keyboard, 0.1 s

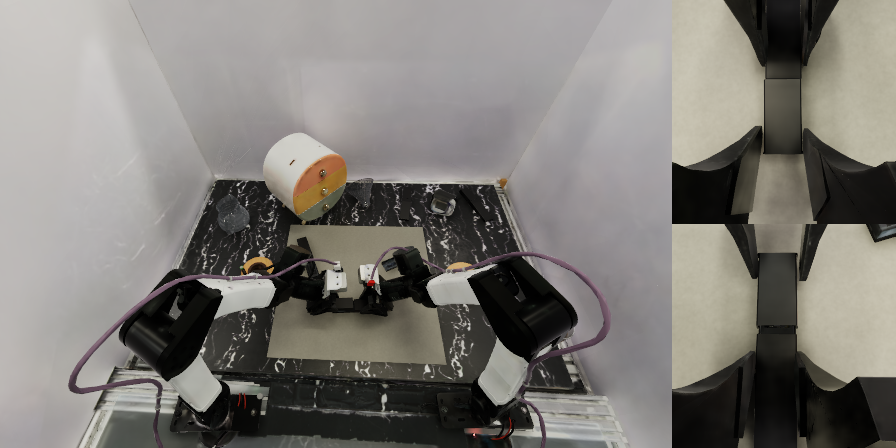R 51 793 339, -88 47 -2, -2 0 100, 34. L -24 777 338, 82 57 3, 3 1 -100, 34. Camera 817, -2 78 62, 100 3 0

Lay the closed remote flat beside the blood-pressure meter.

R> x16 L> f2 x16
